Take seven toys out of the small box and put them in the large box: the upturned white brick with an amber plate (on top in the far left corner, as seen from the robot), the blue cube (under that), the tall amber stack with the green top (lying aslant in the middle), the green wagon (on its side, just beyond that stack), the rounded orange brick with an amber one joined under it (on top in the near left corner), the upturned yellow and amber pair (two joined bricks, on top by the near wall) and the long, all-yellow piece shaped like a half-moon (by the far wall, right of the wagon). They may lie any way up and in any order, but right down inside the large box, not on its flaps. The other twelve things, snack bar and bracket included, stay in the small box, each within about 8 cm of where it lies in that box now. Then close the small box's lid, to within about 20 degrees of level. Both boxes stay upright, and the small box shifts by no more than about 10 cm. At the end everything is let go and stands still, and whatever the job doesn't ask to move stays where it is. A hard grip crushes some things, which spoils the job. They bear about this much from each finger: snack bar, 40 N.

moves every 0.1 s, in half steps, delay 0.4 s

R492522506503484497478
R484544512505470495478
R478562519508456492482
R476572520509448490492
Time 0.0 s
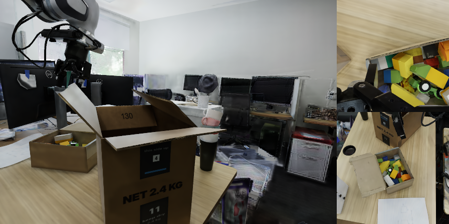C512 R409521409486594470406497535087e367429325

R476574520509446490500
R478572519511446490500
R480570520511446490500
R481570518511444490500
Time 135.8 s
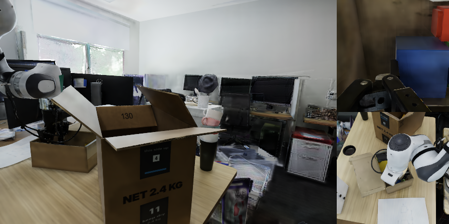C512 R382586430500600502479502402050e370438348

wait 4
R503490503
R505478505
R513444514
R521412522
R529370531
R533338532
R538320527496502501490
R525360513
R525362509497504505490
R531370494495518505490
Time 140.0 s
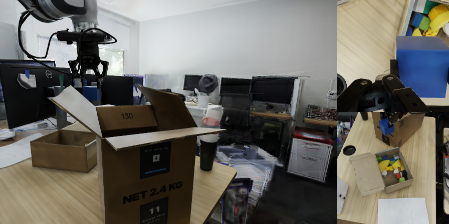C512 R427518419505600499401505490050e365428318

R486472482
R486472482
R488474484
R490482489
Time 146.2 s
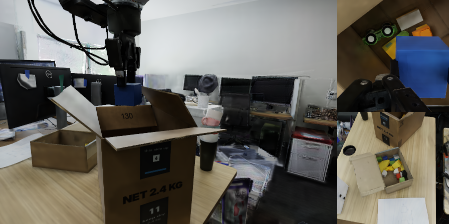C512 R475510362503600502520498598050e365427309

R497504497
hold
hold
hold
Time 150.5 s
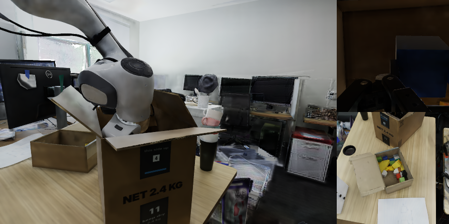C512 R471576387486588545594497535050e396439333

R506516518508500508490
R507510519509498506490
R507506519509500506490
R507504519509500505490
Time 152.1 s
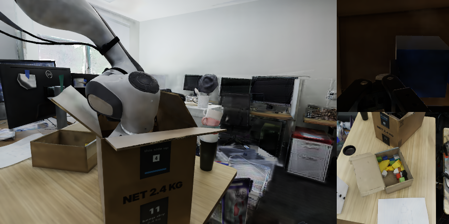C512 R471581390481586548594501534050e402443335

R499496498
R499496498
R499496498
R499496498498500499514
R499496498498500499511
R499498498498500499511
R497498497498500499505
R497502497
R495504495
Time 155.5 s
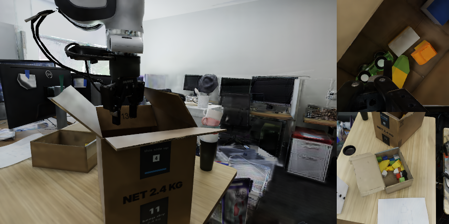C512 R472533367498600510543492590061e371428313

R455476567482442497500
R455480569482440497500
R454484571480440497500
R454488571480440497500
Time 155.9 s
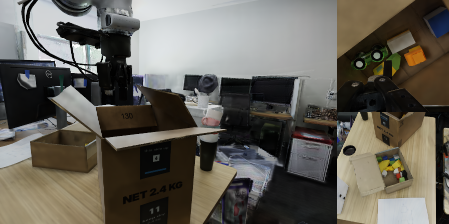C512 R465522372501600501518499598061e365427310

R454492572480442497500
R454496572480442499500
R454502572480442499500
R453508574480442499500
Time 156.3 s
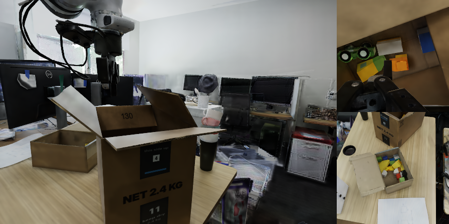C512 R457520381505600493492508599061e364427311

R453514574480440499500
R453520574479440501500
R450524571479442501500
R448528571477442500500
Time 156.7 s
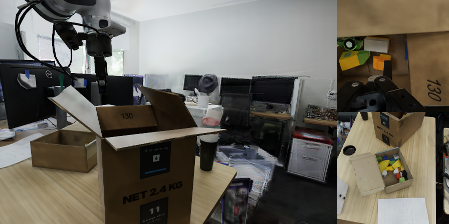C512 R449520390512598486467517593061e363427312

R445534566477442500500
R441540565478442498500
R439548558480442499500
R434556553480442499500
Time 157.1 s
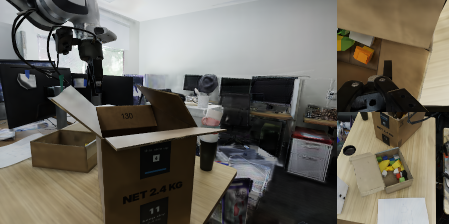C512 R440523399519596481445527579061e363428315

R454546541485456502500
R452550539487456501500
R450556538487454501500
R458550534491460502500
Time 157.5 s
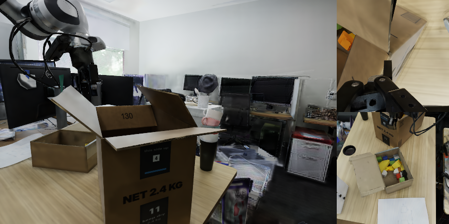C512 R431528407527593477428536559061e363428319

R448558534489458501500
R443562534489454501500
R450556532491458502500
R444562531489458501500
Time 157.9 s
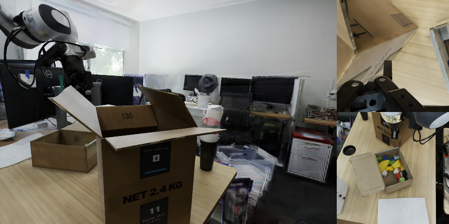C512 R423534410533591475419541541061e363428321

R441566528487456501500
R445562527489460501500
R439568525489458501500
R439568525489458503500
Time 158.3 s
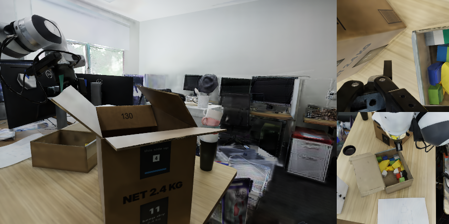C512 R415541412539589477414545525061e362429323

R442566524489460503500
R457550522491468504500
R463544521493472504500
R467538522495476505500
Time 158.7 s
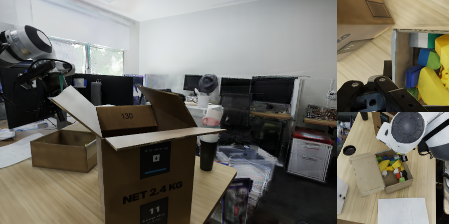C512 R408548413545587479412548507061e362429326

R468538520495476505500
R468536520495478505500
R470534519495480505500
R472530519495482505500
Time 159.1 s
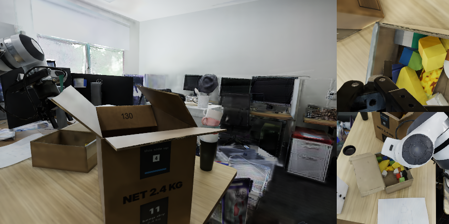C512 R402555414549585481413549493061e362430328

R474528520497484505500
R474528520497484505500
R474528518497484505500
R477526517497486505500
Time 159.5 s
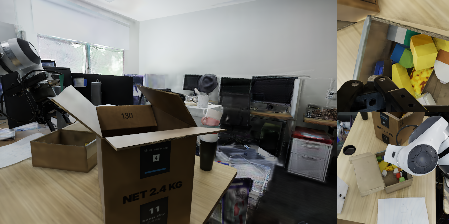C512 R399558414551584483414550486061e362430330

R479522517498490508500
R483518516498492508500
R485516517498494506500
R487514517498494506500
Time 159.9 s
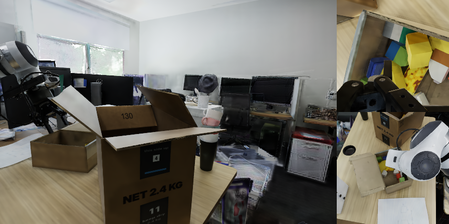C512 R397560415553583484415550481061e362430331

R487514517498494506500
R490512516498494506500
R494508513498496506500
R499504510
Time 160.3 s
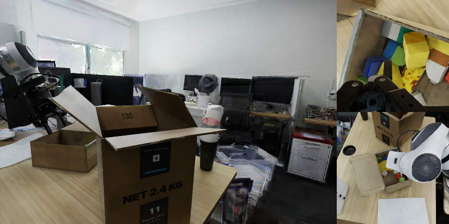C512 R396561415553583484416550480061e362431332

R500500506
R501500504
hold
hold
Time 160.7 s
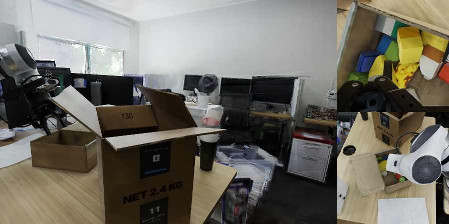C512 R395562416552584486415548477061e363431333

R497500497
R497500495
R499498496
hold
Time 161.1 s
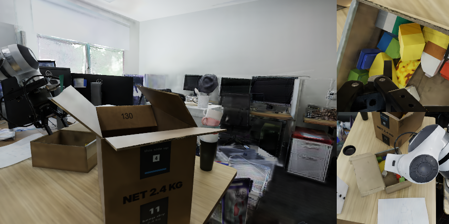C512 R395562417551585486415547477061e363431334

hold
hold
hold
R516524494501500498487
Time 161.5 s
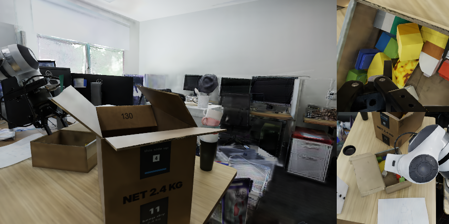C512 R395562417550585485415547477061e363431334

R531544492501500498487
R533550492501500498491
R537558493
R533556494
R530552496
R524546496
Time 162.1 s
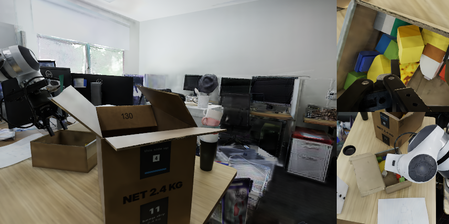C512 R396564416550585485415547477048e364432335

R521538497505500497500
R517532498505500495500
R517528498505500495500
R515526498
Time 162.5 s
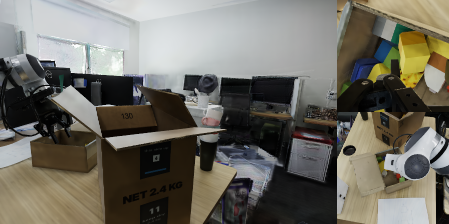C512 R401571415550585484414546476049e367433339

R515526498
R515526498
R513522497
R509516498
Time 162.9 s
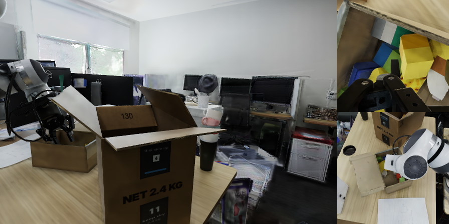C512 R403575415551585484415547476049e369435341

R506512500
R506508502
R506508502
R506508502
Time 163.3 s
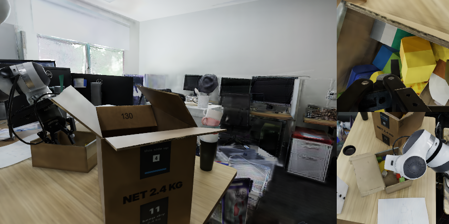C512 R404578414551585484415547476049e370435343

R504508499
R501506498
hold
hold
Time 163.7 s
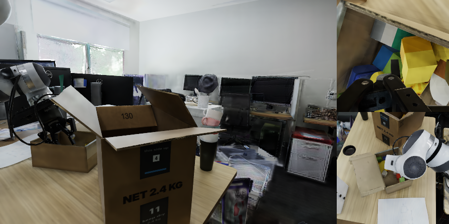C512 R405578414551585485415547477049e370436343

hold
hold
hold
hold
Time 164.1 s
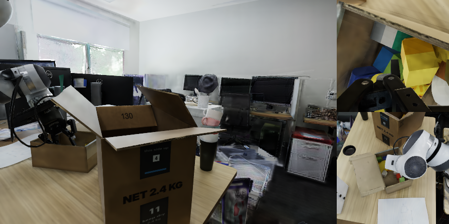C512 R405579414552584486415548478049e371436344

hold
hold
hold
hold
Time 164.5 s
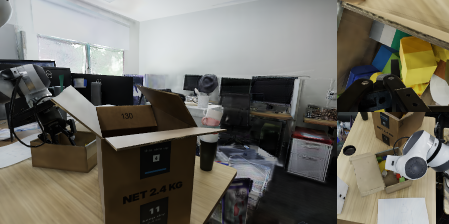C512 R405579414552584486415548477049e371436344

R504502501
R508506500
R508510500
R509514498
R506518500
R506520500
R504522499
R505522497
R504518499
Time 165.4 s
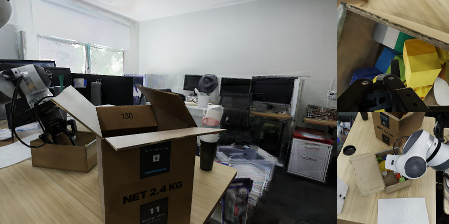C512 R406579414552584486416549477049e371436344

R502514501
R502510501
R500508500
R499508502
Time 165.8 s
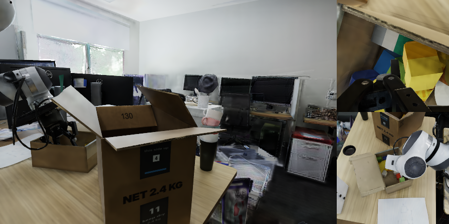C512 R407581413552584486416549477049e372437345

R499508502
R500508500
R502506501
R502504501
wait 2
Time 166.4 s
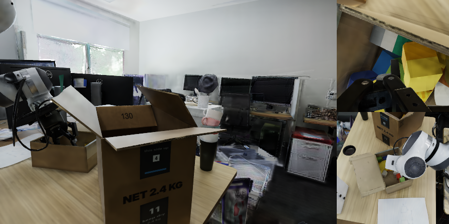C512 R407582413552584486416549477049e372437345

hold
hold
hold
R499498504
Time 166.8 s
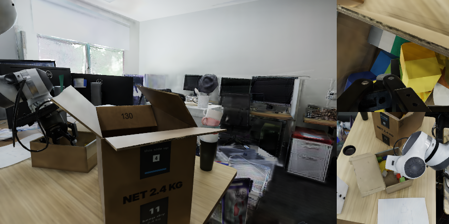C512 R407583413552584486415548477049e372437346

R499498504
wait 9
R502500499498500499460
R501500498498500499460
R501500498498500499460
R501500498498500499464
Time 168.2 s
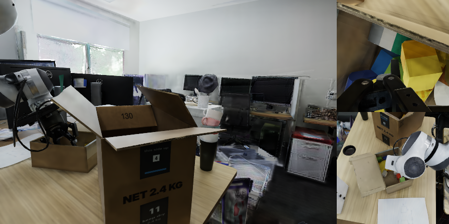C512 R407583413552584486415548477049e372437346

R502498499498500499466
R502498499498500499466
R502498499498500499466
hold
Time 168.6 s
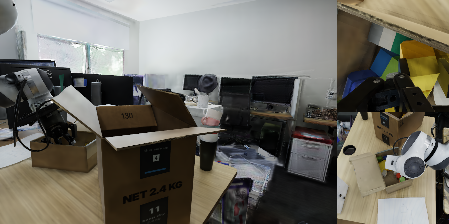C512 R407583413552584486415548477033e372437346

hold
hold
hold
hold
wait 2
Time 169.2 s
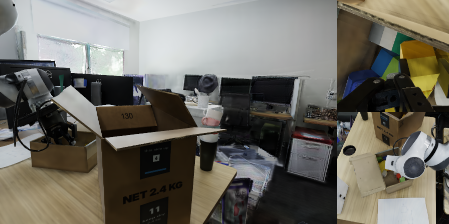C512 R407583414552584486415548477033e372437346

hold
R498490499
R498478501
R499442510
R500408516
R502366523
R503338526
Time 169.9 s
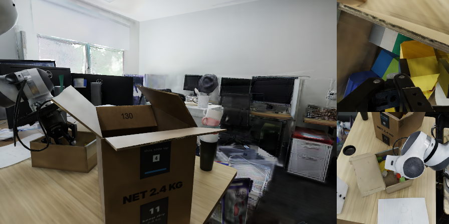C512 R407583413552584485415548477033e372437346

R513324520509508498490
R523320514511518499490
R536340504515532498490
R547360496517542498490
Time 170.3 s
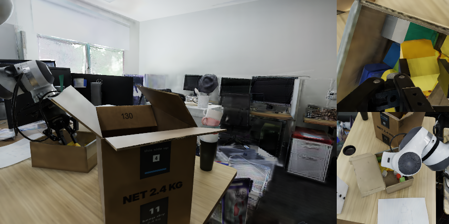C512 R407573417550585483414547477033e370435341

R552388491519548499490
R555406488520552501490
R556420486521554499490
R554428485521556499490
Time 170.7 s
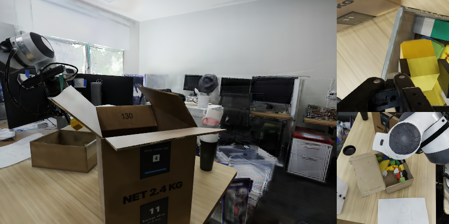C512 R411548419549585482413547488033e364430330

R552432483521558497490
R550436482521558497490
R551440479521558497490
R552442477521558497490
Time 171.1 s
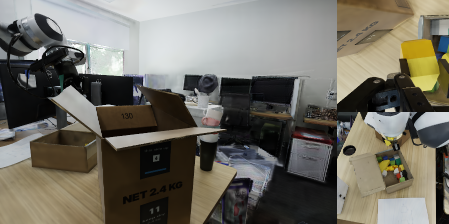C512 R418535418543588477412546513033e363429326

R552446475521560497490
R551448472521560497490
R552452468519560497490
R551454466519560497490
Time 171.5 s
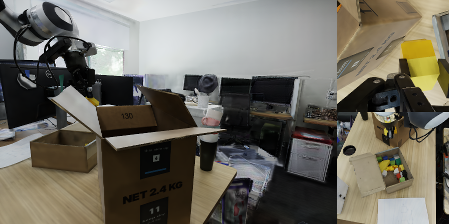C512 R426527415535590474419543540033e364429324

R550458462519560497490
R548462459519560497490
R549464455518560496490
R548466451518562496490
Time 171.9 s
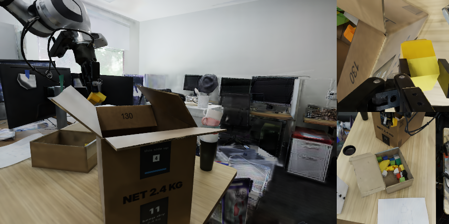C512 R433521411528592473434538564033e366429323

R547470448518562496490
R547472446518562496490
R546474444516562496490
R547476442516562496490
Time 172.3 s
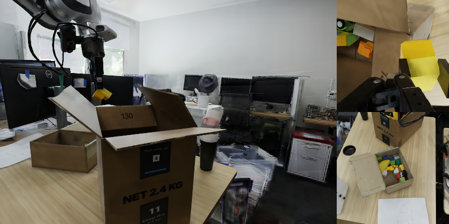C512 R441518405520595474454532583033e367429322

R545478442516562496490
R545480440515560498490
R544482437515560498490
R544482437515562498490
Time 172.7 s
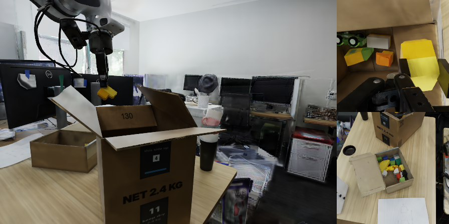C512 R448515398513596476479526594033e367428320

R544484435516562496490
R544484435516562496490
R544486435514562495490
R544488435516562496490
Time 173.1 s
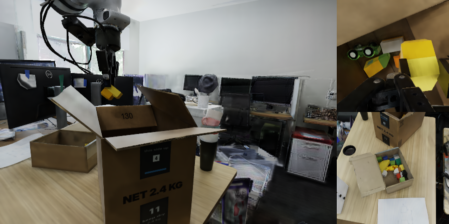C512 R455514390506598480506519598033e368428318

R544490435516562496490
R546492436516562496490
R545494440514560495490
R541494449514554495490
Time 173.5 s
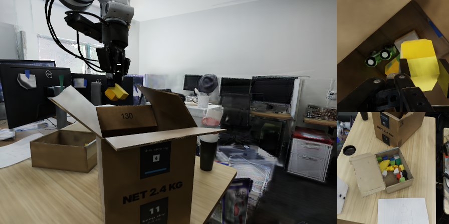C512 R462513380501599485533514593033e368428316

R536494458512546493490
R528494474508534492490
R524494480508530492490
R521496483508526494490
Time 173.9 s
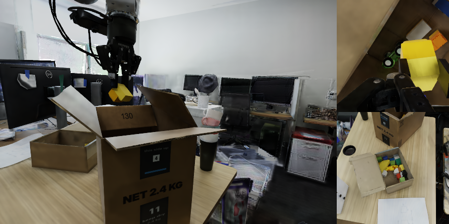C512 R468512371497599490557510581033e369428314

R522496481508526494490
R522496479508524494490
R522496481506524493490
R522496481506522493490
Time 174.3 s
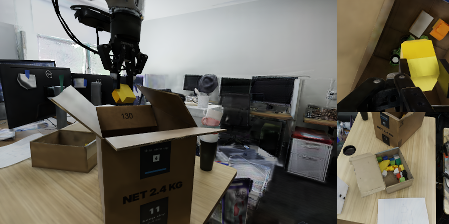C512 R471512366496600494569508572033e369428313

R521496483506522493490
R520496487506518493490
R517496490504516493490
R514496495504512493490
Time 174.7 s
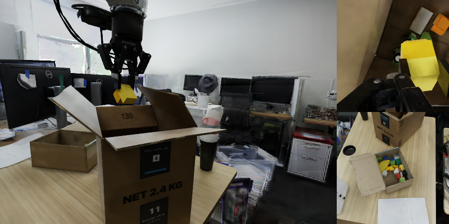C512 R473512364495600496574507566033e369428313

R513496497504510493490
R511496497504510493490
R511496497504508493490
R507498496503508495490
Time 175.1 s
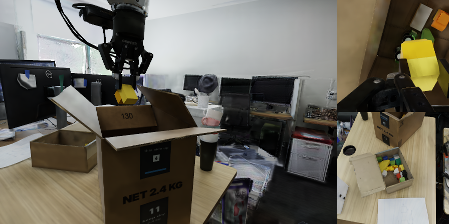C512 R474512362495600497578506563033e370428313

R501500496503504497490
R496500499
R494502500
R493502502
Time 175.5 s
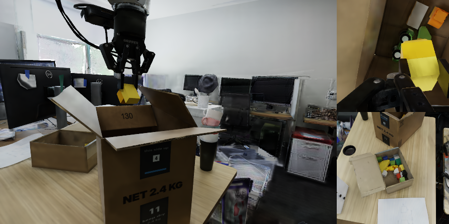C512 R475512362497600498579504561033e370428313

R495502503
hold
hold
hold
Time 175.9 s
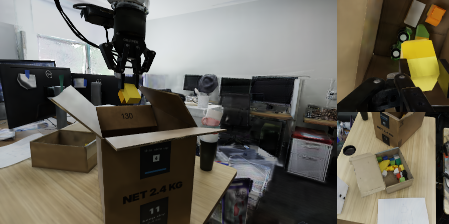C512 R476511361498600499580502559033e369428312

hold
R498526499501498502490
R494554498503496505490
R490578499504494507490
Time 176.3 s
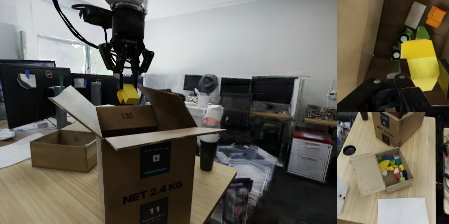C512 R475512362498600499580502560033e368428311

R488592499506492508490
R494596500508490508490
R495598503509490506490
R504596507511490505490
R510596511512492503490
